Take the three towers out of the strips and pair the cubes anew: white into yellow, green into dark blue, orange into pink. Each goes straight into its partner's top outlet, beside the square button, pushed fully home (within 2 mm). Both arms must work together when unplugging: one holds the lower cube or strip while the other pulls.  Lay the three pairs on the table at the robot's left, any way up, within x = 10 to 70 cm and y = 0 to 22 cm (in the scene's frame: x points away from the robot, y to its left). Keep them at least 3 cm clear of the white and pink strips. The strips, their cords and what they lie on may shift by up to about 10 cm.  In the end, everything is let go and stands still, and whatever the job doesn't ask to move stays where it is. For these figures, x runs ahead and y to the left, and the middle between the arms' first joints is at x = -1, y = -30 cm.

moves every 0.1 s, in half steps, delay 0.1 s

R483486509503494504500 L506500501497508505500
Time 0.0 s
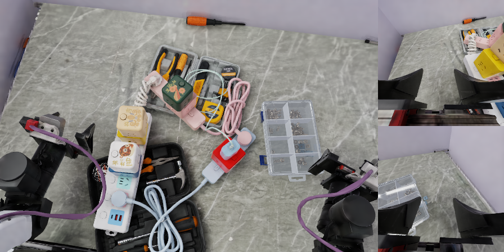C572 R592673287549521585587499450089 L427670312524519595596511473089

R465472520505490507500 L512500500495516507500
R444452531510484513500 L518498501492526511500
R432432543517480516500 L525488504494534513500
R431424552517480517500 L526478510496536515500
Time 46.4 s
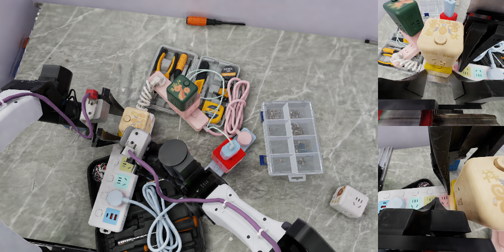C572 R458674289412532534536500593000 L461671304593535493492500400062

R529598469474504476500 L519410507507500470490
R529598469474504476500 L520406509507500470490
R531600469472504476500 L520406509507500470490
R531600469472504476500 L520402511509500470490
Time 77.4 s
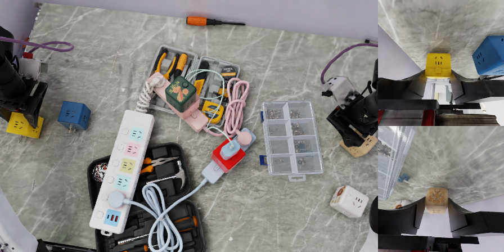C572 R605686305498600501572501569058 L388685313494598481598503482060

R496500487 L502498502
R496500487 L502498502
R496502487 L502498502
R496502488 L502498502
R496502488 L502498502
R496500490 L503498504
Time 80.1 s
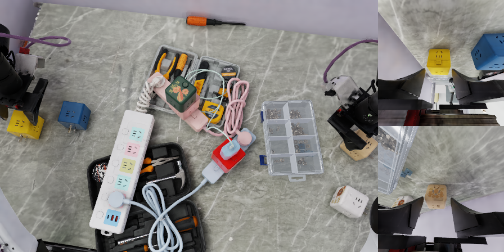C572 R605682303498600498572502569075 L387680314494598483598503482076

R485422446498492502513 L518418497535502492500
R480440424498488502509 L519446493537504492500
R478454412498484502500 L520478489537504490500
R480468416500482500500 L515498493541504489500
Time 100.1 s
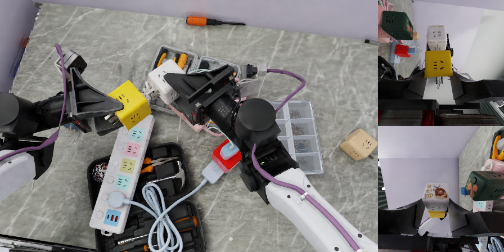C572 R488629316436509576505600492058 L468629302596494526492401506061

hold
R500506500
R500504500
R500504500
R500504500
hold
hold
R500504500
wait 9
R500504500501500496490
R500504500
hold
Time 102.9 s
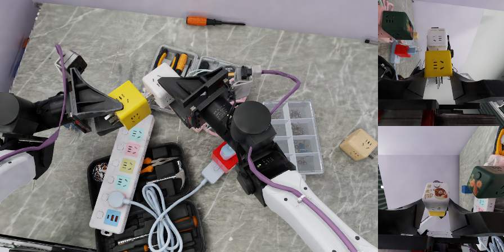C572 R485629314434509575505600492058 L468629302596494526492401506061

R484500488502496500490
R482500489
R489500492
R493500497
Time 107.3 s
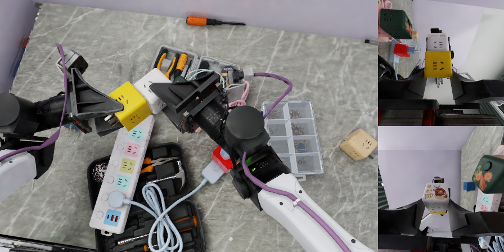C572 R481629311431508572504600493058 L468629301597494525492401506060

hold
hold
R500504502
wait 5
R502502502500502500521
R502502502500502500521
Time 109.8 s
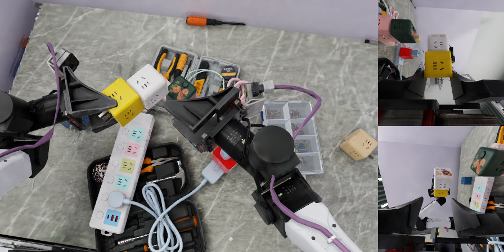C572 R489625299429512569513599496078 L464630304595495531494400502060

R518486487511490470500 L470556553515478520490
R518486489512490472500 L467562560518476523490
R517492491508492476500 L470548550515480520490
R519496495509490470500 L471542543513482518490
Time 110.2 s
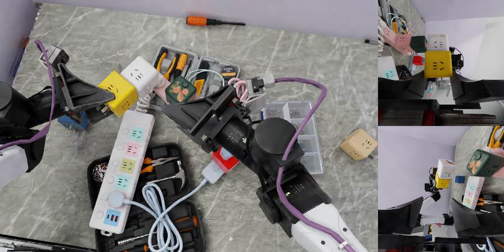C572 R490625298428519567525597500078 L460637312591501541503400495060

R522498498511488466500 L475538532513484516490
R525498502512486464500 L470542539516484522490
R525506506512486464500 L461550549518480525490
R528526508510484460500 L452554556519478529490
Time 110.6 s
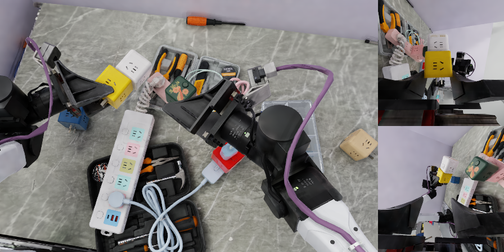C572 R492623299428523565537593507078 L456643318587506550513401489060

R526544512505482457500 L448556557520478533490
R529554516503480457460 L453552548517482532490
R531556515503480457460 L460542539517486528490
R531556513503478459460 L456542540519488529490
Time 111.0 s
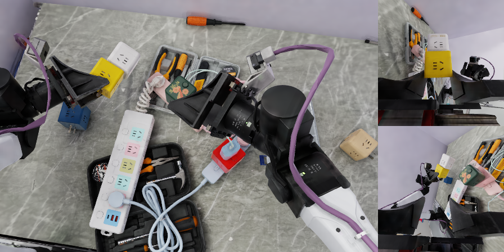C572 R494626303428532562551585515054 L449651327579514560529406484060

R530554511502478463460 L450544543519486531490
R534560513502476461465 L441546548520484537490
R541570516501474459483 L435546551523484539490
R540570512500474464500 L442538542520488535490
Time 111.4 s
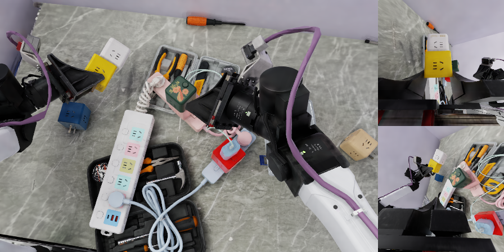C572 R497633307429543557563575522000 L442657334570521568545413481060

R540566508499474468500 L451532534517490532490
R543572503497472470500 L450530530517492532490
R545576503497470468500 L447528533518492534490
R538560500496474476500 L458518527516496526490
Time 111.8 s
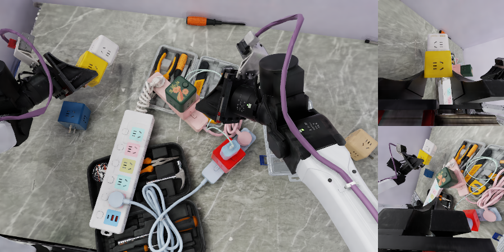C572 R502643310431553550571565529000 L435664340561528574560423480060

R540568496494472477500 L452516528517494528490
R543572491492470477500 L452516528517494530490
R546572495492468477500 L450514530517494530490
R548576494491470479500 L446514531517494530490
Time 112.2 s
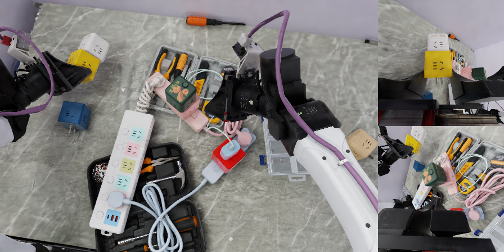C572 R507653313433561542574556536000 L428668344553532579571433479060

R545574491491470479500 L448512529515494530490
R532550483492476487500 L446510529515496532490
R521524480493482493500 L446508529515496532490
R511504478494488499500 L433508535518494538490
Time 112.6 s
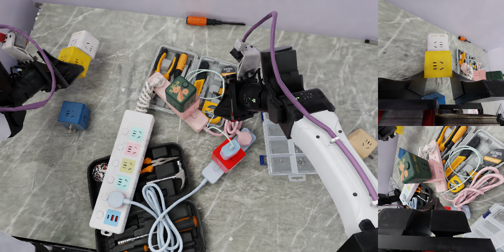C572 R513664314436569534576550542000 L420671349544535582581446480060

R507492483496490501500 L419512537519490543490
R508494485494492503500 L438508528516494536490
R508494485494494503500 L432504529516494538490
R506496487494496503500 L426500532517494542490
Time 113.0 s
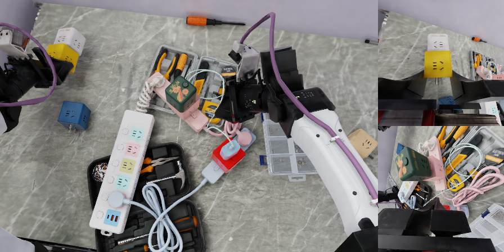C572 R513664313435569532575549545000 L410674353533539586591462482060

R506500489 L440494528518496534490
R501498494 L430494530519494540490
R499498496 L426496530517492542490
L440490530518496536490
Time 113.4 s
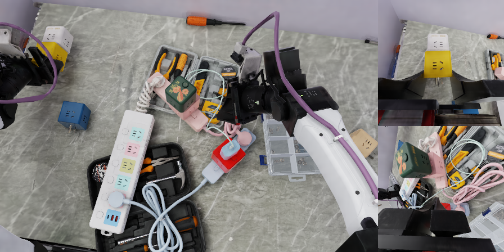C572 R514664312434569529574551544000 L401677356523541588597479485060

L446502529517496532490
R500496502 L455510523518498525490
L463514524518500521490
L473512521519500515490
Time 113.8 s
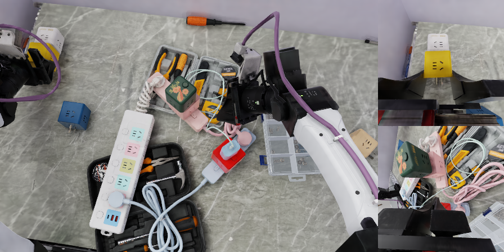C572 R514664312434569529573551544000 L394682358515542589599493487060

L483504517518502509490
L489492518519502507490
L492492513517504505490
L493494509515502504490
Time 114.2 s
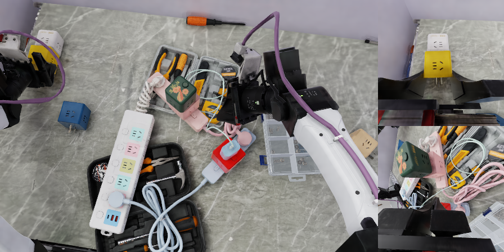C572 R514664312434569529573551544000 L392686360512541590599498488060

L495498507512502502490
L496504503510502500490
L496510503508502501490
L498512500508504501490
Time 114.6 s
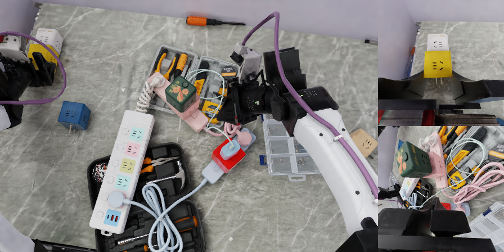C572 R514664312434569529573551544000 L392687361512539592599499488060

L500512498506504499490
L499512494
L501510492
L501510492
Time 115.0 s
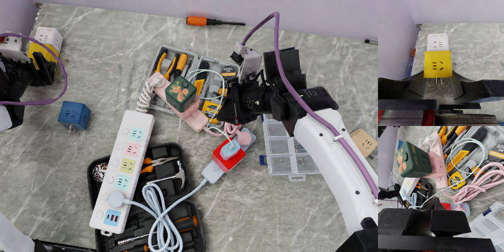C572 R514664312434569529573551544000 L391687362511537592599500488060

L501510492
L501510492
L501510492
L503510491
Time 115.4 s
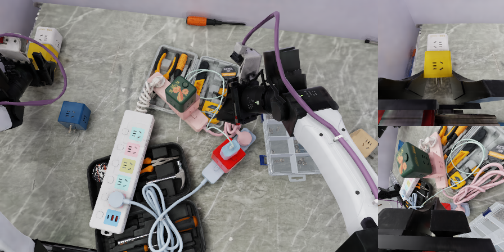C572 R514664312434569529573551544000 L391687362512536593599500487060

L505510491
L505508493
L505508493
L505508495
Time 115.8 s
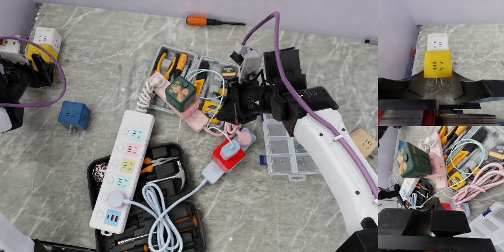C572 R514664312434569529573551545000 L391687361512534593599500487060

L505508495
L505508495
L505508495
L505508495
L506506497
L506506497
L504506497
L504506497
L504506497
L504506497
L504506497
L504506497
L504506497
L504506497
L502506498
L501506496
L501506496
L501506496
L502506498496500499517
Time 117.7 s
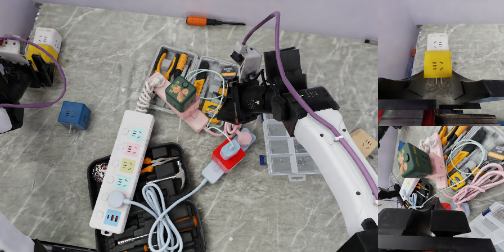C572 R514663312434569529573551545000 L391687361513534593599500486060

L502506498498500498516
L502502498498500500515
L493486509507498503500
L492480511511496504500
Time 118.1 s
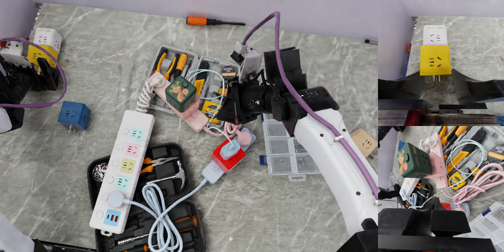C572 R514663312434569529573551545000 L392690359515540591599497485075

L490478512511496504500
L492480511511496504500
L489464494509496505500
L487452472507496503500
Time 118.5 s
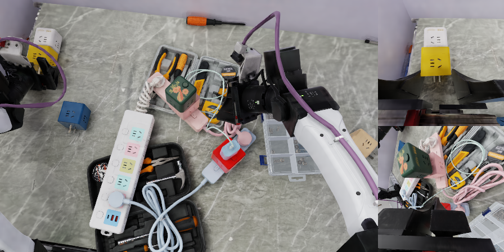C572 R514663312434569529573551545000 L392689360514538591599498485076

L505430446507502503500
L520394436511506504500
L542388447515512506500
L563402461515516506500
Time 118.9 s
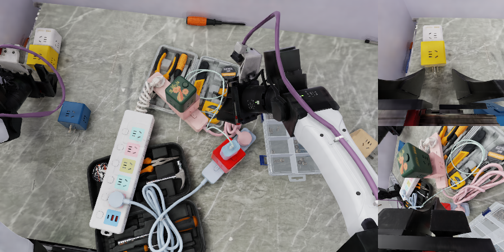C572 R514663312434569529573551545000 L394683351514537592599498485076

L578430471513520504500
L571464478507518503500
L573464476507518503500
L571452476511518502500
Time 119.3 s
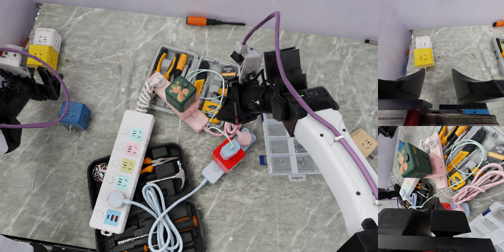C572 R514663312434569529573551545000 L403675347520533592598500478076

L579438473515518504500
L566440481515516504500
L566442479515516504500
L563450476514514502500
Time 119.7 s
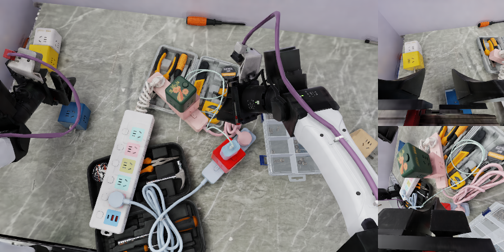C572 R514663312434569529573551545000 L413670343527530591596501471076

L570454468512516502500
L574452468514516500500
L574448470514516500500
L575452465516516497500
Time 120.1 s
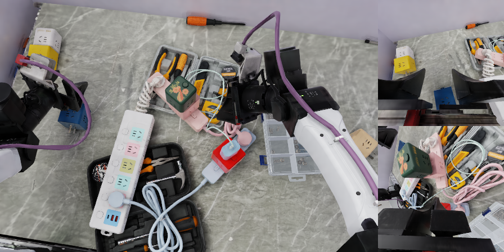C572 R514663312434569529573551545000 L424666338535527590593503463076

L566458469512512498500
L558462472512510496500
L551464476510508496500
L560468470511508494500
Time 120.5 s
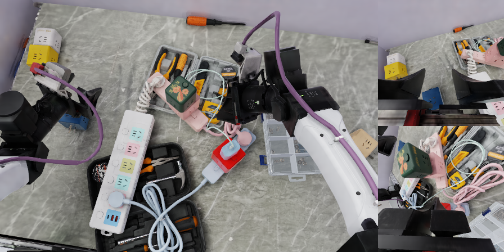C572 R514663312434569529573551545000 L435662333543523587589505455076

L571470464509510494500
L558474470509508494500
L551474478509506494500
L543476481509504492500
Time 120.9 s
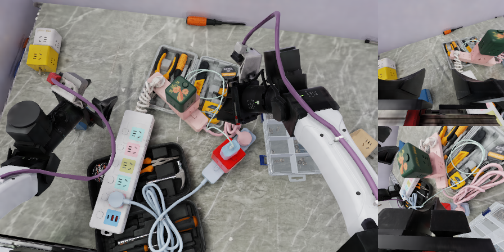C572 R514663312434569529573551545000 L446660327550520584585505448076

L559484474507506493500
L576486467505508491500
L557482477505506493500
L548484482505502493500
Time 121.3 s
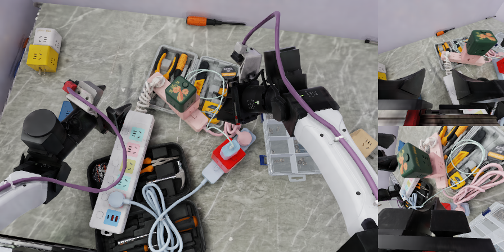C572 R514663312434569529573551545000 L456661323556519581582504443076

L540488485505500493500
L555500479503502493500
L570512472499506496500
L572524472497506496500
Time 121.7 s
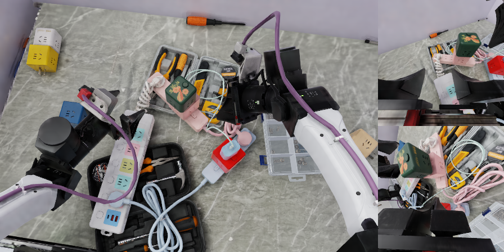C572 R514663312434569529573551545000 L465661319559516579580503440076

L561530476494502499500
L549528480496500499500
L538520486
L527514492500496498500
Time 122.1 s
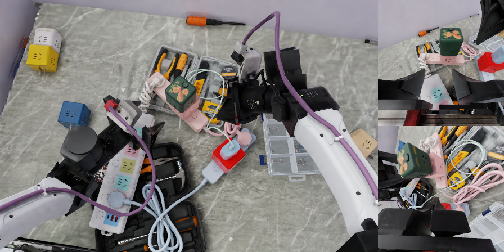C572 R514663312434569529573551545000 L476665314564519575576502435076

L521512494498496498500
L515508495
L516506497498498498500
L516506497
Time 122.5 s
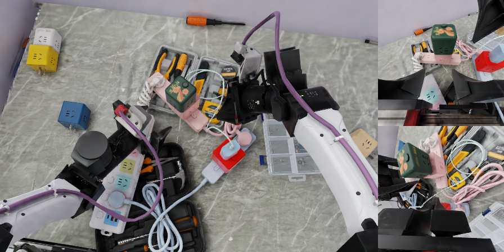C572 R514663312434569529573551545000 L480668312564520574576502435076

L516506497
L518504497
L518502497500498498500
L512500502
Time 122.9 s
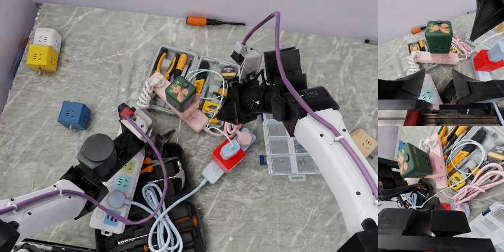C572 R514663312434569529573551545000 L482670310564521574575501434076

L507496505
L503494508
L503492508
L503492508
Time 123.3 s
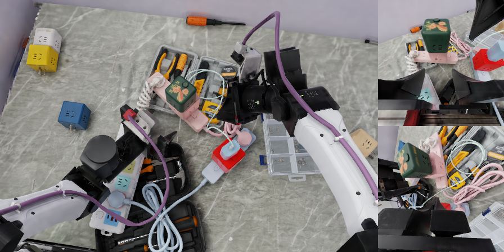C572 R514663312434569529573551545000 L483671310564522574575501434076

L503492508
L505492505
L505492505
L505492505
L503492506
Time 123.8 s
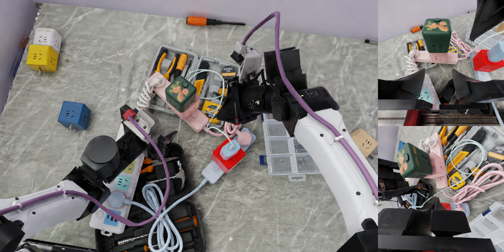C572 R514663312434569529573551545000 L483671310564522574576501435076

L503492506
L503492504
L503494504
hold
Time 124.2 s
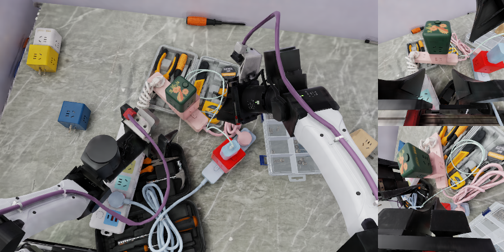C572 R514663312434569529573551545000 L483670310564521574576501435076

hold
hold
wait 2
R487512506500502500500 L511498516500506500500
R474524514502506500500 L524496533500512500500
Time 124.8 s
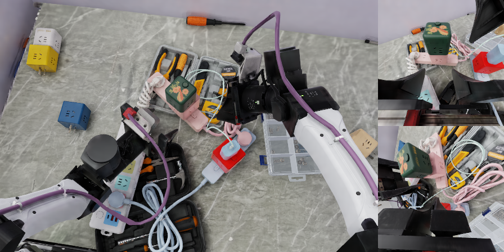C572 R514663312434569529573551545000 L483669311564520574576501435076

R459538523502508502500 L534498545500514500500
R448550531502510502500 L538508545498516502500
R444560529502508502500 L530522536497512505500
R450570528500508502500 L529530528495510505500
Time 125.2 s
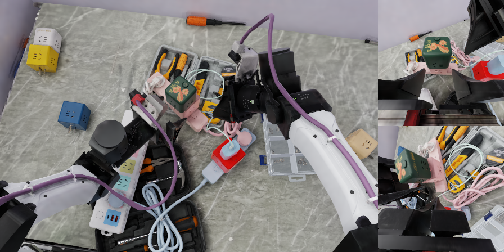C572 R511665314435568534575551542000 L490667318568516572573500431076

R465570520500506500500 L524532524495506507500
R475564518 L524530524497504507500
R480556515 L516522514497504507500
R482552511 L507518505497504505500
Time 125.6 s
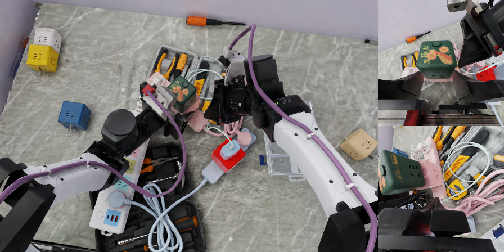C572 R507673316436568535576551540000 L494669323569517571572499430076

R488556500495500497500 L498514498497502505500
R494562489491500493500 L497512496497502505500
R499568482486500490500 L499512494497504505500
R500572476484500488500 L497512496497504505500
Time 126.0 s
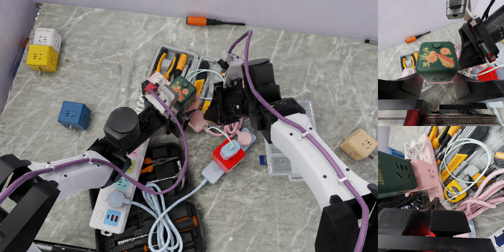C572 R507678317437569535577550539000 L494670324569517571572499430076

R502574473482500489500 L497512496497504505500
R507586466477500485500 L501510494
R507584466477500485500 L499506496499502504468
R505582467477500485500 L500504498500500502468
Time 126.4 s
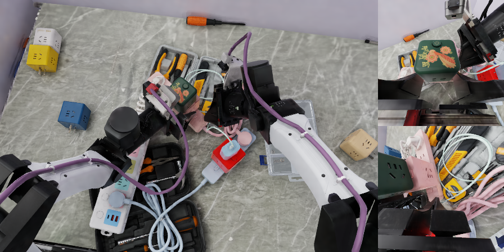C572 R507679316437570535577550538000 L495671323570519569570499429071

R505582467477500485500 L500500500500500502477
R505582467477500485500 L500500500500500500484
R505582467477500485500 L500500500500500500484
R505582467477500485500 L500500500500500500484
R505582467477500485500 L502486502504500497490
R505582467477500485500 L503474504507500495490
R505582467477500485500 L505462505511500492490
R505582467477500485500 L506448509515500490490
R505582467477500485500 L508436511518500487490
R507582466477500485500 L508424513522500484490
R505582467477500485500 L508424513522500484490
R505582467477500485500 L510414515524500484490
R505582467477500485500 L511408516527500481490
R505582467477500485500 L513402516529500481490
R505582467477500485500 L511400518529500481490
R505582467477500485500 L513394520531500479490
R505582467477500485500 L514390522531500479490
R505582467477500485500 L516384524533500476490
R505582467477500485500 L519380527535500476490
R505582467477500485500 L519380527535500476490
R505582467477500485500 L518380525535500476490
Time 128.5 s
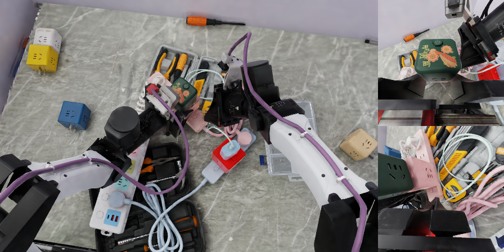C572 R507679316437570535577551538000 L495671323569520569570500429060

R505582467477500485500 L516380526535500476490
R504582465477500485500 L516380526535500476490
R504582465477500485500 L516380526535500476490
R504582465477500485500 L516380526535500476490
R504582465477500485500 L516382524535500476490
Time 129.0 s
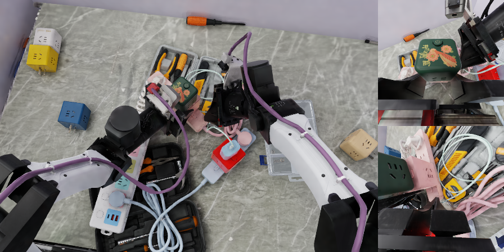C572 R507679316437570535578550538000 L495671324569520569570500429060

R506582465477500485500 L514384522535500476490
R504582465477498485500 L513388520535500476490
R504582465477498485500 L513390518533500476490
R504582465477498485500 L513394516533500476490
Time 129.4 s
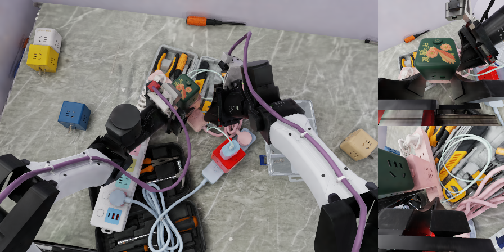C572 R507679317438570535578550538000 L495671324570520569570500429060

R504582465477498485500 L511396516533500478490
R504582463477498485500 L511400516531500479490
R506582463477498485500 L508406515529500479490
R506582463477498485500 L498486498509500494490
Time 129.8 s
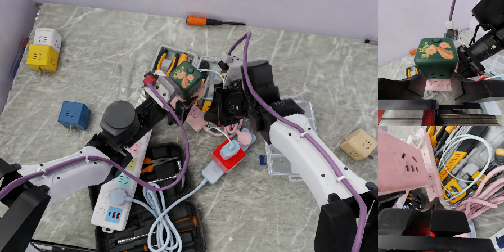C572 R507679317438569536578550538000 L498651328571498570570505429060

R506582465477498485500 L490606489476500514490
R506582465477498485500 L495676493456498529490
R506582465477498485500 L495680493454498530490
R506582465478498487500 L493652493460498527490
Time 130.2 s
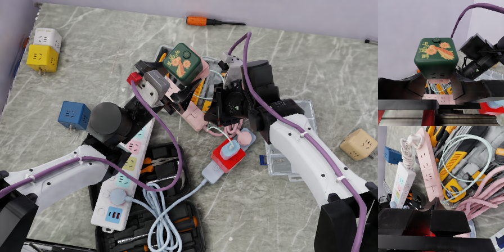C572 R507679317438570536578550538000 L498640328571484569570508429060

R506580465478498487500 L491602497471498519490
R506582465477498485500 L496552501482498511490
R506580465477498485500 L498518500491498506490
R506582465477498485500 L500506500
